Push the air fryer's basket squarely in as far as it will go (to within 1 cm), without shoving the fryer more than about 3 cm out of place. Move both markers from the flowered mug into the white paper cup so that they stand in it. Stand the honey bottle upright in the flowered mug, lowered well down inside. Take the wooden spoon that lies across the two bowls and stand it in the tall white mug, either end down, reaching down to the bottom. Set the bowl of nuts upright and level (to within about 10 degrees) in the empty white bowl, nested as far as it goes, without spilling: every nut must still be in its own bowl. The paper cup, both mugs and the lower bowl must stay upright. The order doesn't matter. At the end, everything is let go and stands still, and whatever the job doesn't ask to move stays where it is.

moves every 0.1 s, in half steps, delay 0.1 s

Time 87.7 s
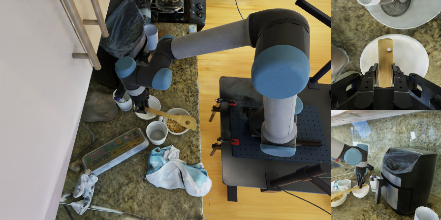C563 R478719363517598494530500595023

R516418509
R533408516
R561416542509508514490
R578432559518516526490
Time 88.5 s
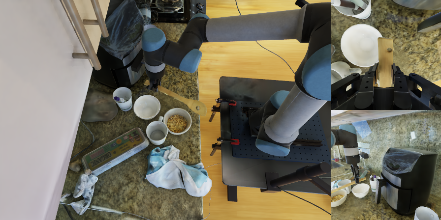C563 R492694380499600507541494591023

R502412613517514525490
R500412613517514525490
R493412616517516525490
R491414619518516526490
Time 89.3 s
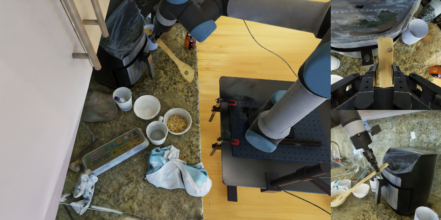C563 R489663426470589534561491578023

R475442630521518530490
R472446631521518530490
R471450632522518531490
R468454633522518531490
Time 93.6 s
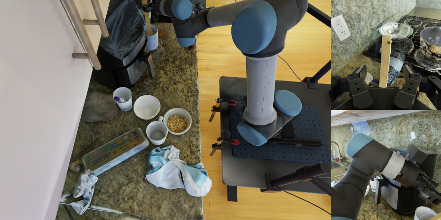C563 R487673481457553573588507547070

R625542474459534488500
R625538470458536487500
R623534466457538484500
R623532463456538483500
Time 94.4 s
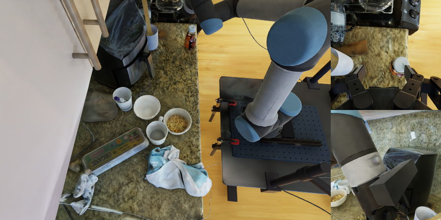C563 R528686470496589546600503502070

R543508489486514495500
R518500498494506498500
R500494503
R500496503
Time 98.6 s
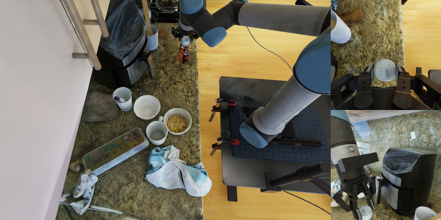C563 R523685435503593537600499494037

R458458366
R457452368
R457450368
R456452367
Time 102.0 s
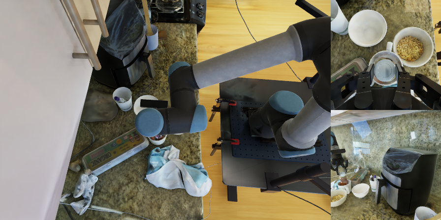C563 R491697333502593538600500494037

R503514502
R502506501501500498526
R502504501500500500526
R502504501500500500526
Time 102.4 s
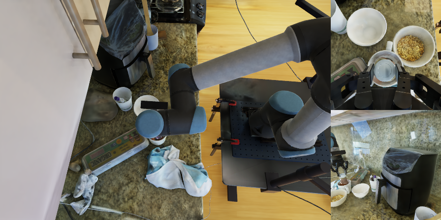C563 R491699333502593538600500494041

R502502501500500500519
R500500500501500498507
hold
hold
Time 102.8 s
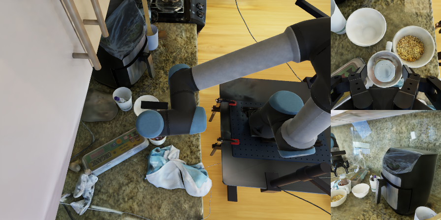C563 R492699334503592538600500494063

hold
hold
R500476500
R502454501
R533450512493500507475
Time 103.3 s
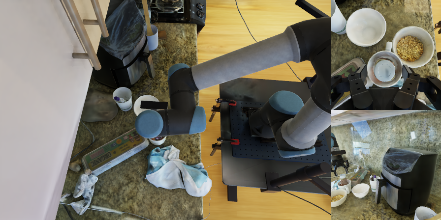C563 R492696334503592538600499494063

R566462525486498512475
R597488536477498518476
R605506539474496518492
R611532538472496522500
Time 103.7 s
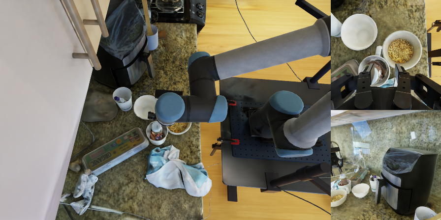C563 R504692338496596529600506494038

R608540538472496522500
R603548535473496520500
R599548534474496518500
R582542527478496516500
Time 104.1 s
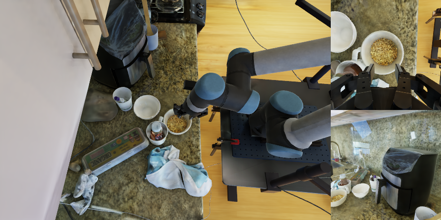C563 R523700345483598511598518495038

R567532524481498513500
R535518513490500507500
R515508506
hold
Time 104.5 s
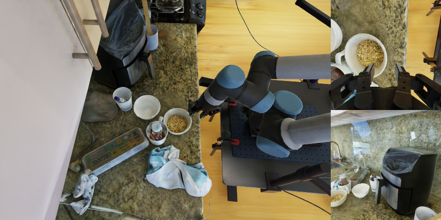C563 R533705348475597502597525493038

hold
hold
R496526499
R490550500
R483578500
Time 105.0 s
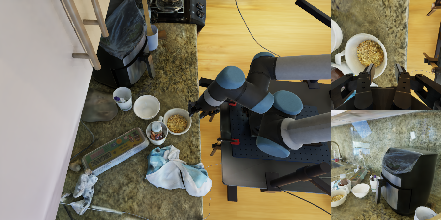C563 R533709348475597502597525494038

R482584502
R484574501
R488556499
R494528498501500498462
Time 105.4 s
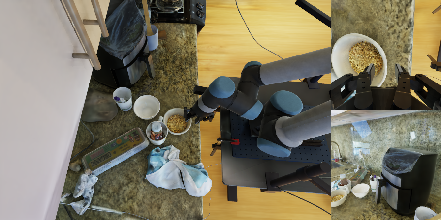C563 R530721349475597501597525494038

R498514499501500498462
R502502501501500498463
R500500500500500500479
R500500500500500500492
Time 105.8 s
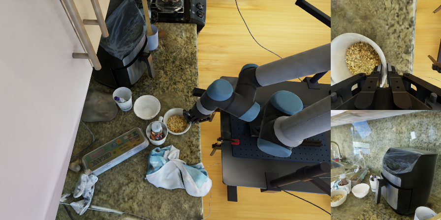C563 R529723349476597502597524494009

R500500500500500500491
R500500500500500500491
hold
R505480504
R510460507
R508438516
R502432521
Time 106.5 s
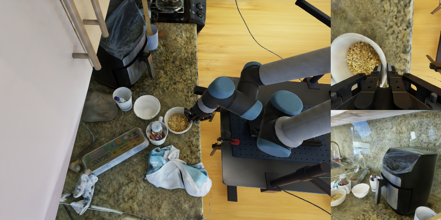C563 R531718349476597502597524494008

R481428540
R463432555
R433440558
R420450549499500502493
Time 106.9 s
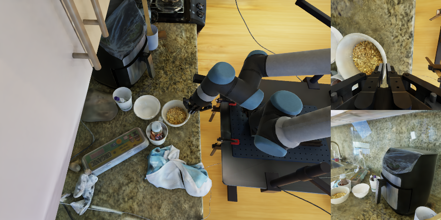C563 R527708356476597502597524494004

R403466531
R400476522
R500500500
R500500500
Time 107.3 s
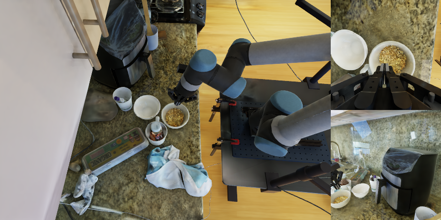C563 R512702362476597501597524493001

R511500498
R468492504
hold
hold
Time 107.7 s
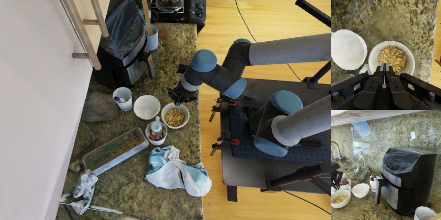C563 R513703362476597501597524493001

hold
R519502494500500500537
R539504486500500500537
R567508479500500500536
R578510475500500500523
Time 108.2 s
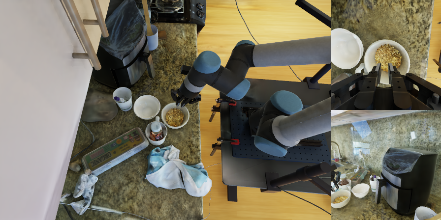C563 R518703360476597501597524493021

R575510475500500500511
R562510478
R535506489
R515504496
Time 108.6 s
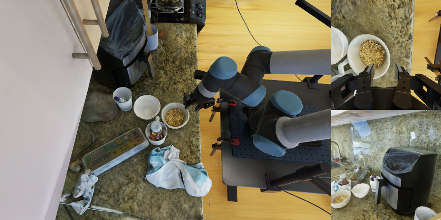C563 R531705356476597501597524493038

hold
hold
R496524499
R490550500
R484578498
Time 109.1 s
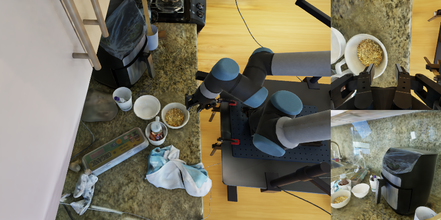C563 R530707356476597501597524493038

R483586500
R486576499
R488558499
R494530498500500500462
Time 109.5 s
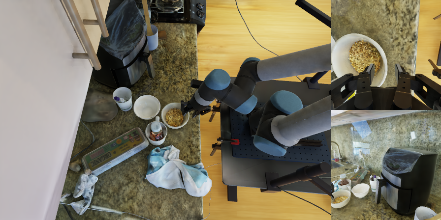C563 R527721356476597501597524494038

R498512499500500500462
R503502500500500500464
R503500500501500498479
R501500498501500498492
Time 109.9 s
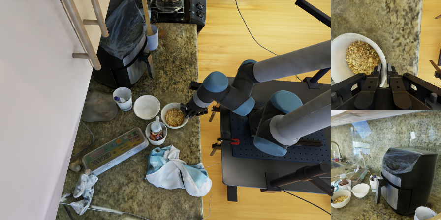C563 R527723356476597501597524494009

R501500498500500500491
R500502500500500500491
hold
hold
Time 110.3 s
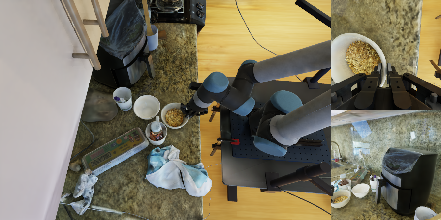C563 R527723356476597502597524494009

hold
hold
R502476501
R502454501
R499428509
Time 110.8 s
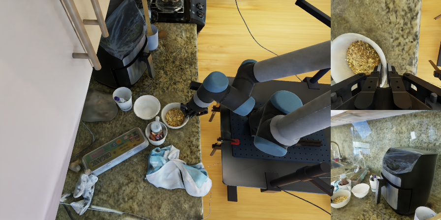C563 R527721356476597502597524494009

R493420517
R468416534
R445420542
R416440538
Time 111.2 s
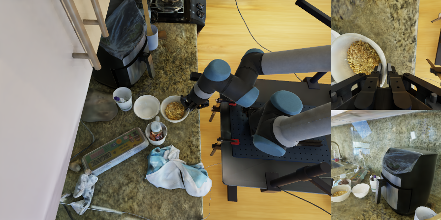C563 R525708359477597501597523494008

R401456527
R388478518
R384488517
R396502514
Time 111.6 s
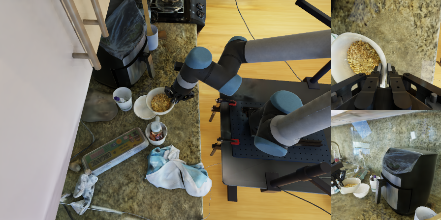C563 R508702364477597502597523494008

R406506514
R445502507
R472496505
R494494501
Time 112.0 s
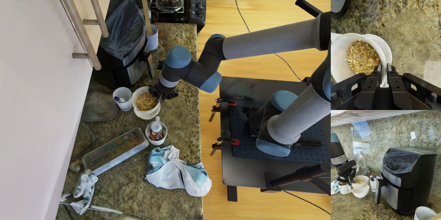C563 R494703366477597501597523494008

R494494501
R494494501
R496494502
R497496500
R497496500
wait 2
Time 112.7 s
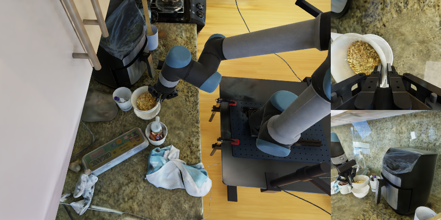C563 R493703366476597502597524494008

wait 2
R500520500
R500542500
R502558501
R503560500
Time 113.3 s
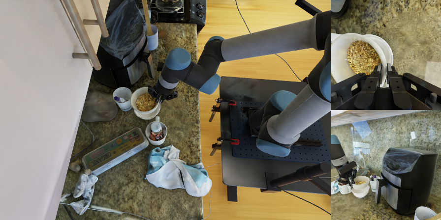C563 R493708366476597502597524494008

R503552500
R503546500
R503528500
R506516499
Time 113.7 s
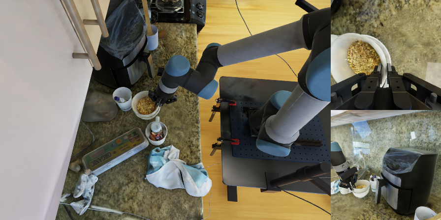C563 R493715366475597502597525494008

R506506499500500500526
R506506499500500500526
R504506498500500497526
R504506498500500497515
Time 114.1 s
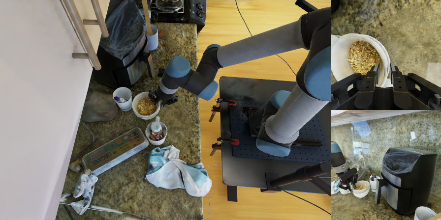C563 R493715366475597502597525494026

R503504500
hold
hold
hold
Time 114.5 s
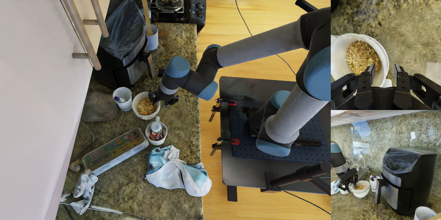C563 R494715366476597502597524494034

hold
R506476499
R513452499
R531416498500500500540
R547400497500500500540
R564392494500500503540
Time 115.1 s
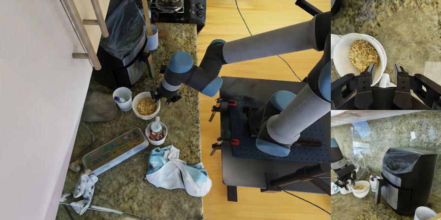C563 R499704366477597502597523494048

R569396493500500503537
R561414495500500503525
R550430496500500500512
R526462499
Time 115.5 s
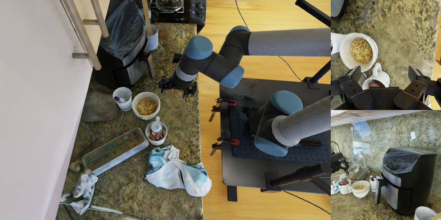C563 R509690364476597502597524494085

R510480500
R497496500
R497496500
R497496500
